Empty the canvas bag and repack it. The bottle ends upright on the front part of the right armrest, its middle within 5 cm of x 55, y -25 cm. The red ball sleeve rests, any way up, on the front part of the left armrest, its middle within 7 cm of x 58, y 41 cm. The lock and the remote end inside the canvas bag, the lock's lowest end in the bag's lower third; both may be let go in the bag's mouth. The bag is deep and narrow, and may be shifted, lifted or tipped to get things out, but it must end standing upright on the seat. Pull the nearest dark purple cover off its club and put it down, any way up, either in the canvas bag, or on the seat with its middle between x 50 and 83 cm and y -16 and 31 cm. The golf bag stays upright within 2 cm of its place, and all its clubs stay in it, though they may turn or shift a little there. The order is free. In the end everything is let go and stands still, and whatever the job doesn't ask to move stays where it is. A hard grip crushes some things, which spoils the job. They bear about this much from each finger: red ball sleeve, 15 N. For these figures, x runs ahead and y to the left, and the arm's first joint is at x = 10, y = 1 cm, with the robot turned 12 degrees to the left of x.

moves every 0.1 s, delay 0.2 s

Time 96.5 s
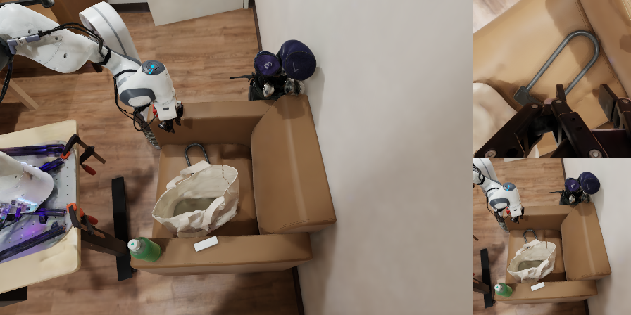C563 R435743408500600500551500586040e352602376

R508541489500517500500
R507547493500518500500
R507551496500518500500
R508555499500519500500
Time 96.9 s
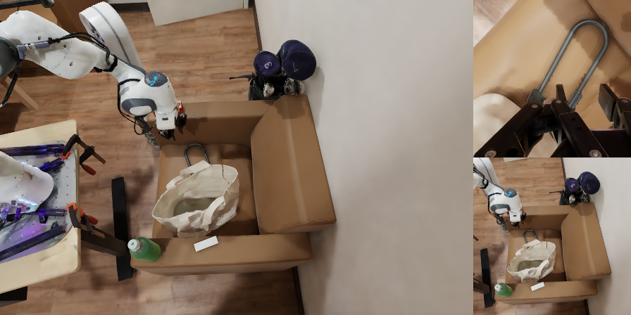C563 R436750403500600500566499575040e355605377

R509558502500519500500
R509560504500519500500
R509547506501514500500
R509548506501514500500
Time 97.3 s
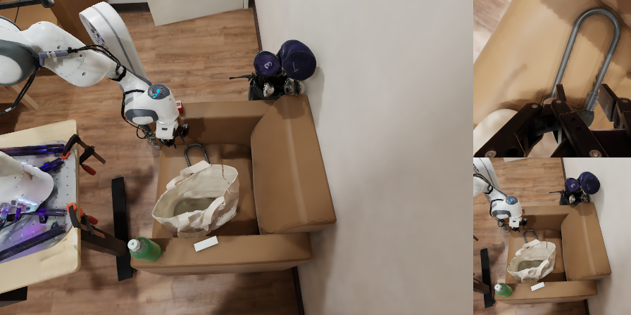C563 R435761400501600499577500564040e359612380

R509548507502515501500
R508550506502516501500
R508545506502513501500
R507543506502510500500
